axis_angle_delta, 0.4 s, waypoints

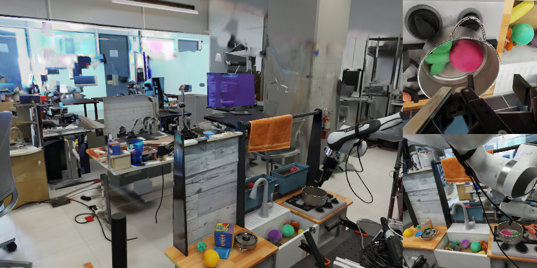R 646 -379 259, 26 27 -93, -14 96 24, 53. Camera -146 912 860, 80 -55 -23, -57 -82 0

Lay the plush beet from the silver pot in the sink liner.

position: 1.5 -2.6 -2.8; rotation: 0.13 -0.54 0.83 3.1; gripper: 5.3
